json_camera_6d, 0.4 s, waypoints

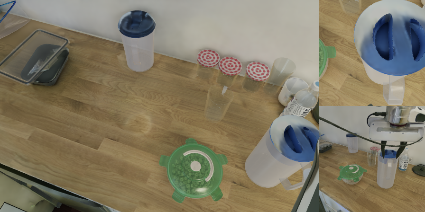R 341 149 527, -2 31 95, 100 -7 4, 55. Camera 806, 0 -54 -84
{"arm": {"position": [0.341, 0.149, 0.527], "rotation": [-0.083, -0.948, 0.308, 0.996, -0.073, 0.044], "gripper": 0.055}}

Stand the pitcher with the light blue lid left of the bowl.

{"arm": {"position": [0.344, 0.166, 0.598], "rotation": [-0.100, -0.947, 0.306, 0.995, -0.087, 0.054], "gripper": 0.056}}
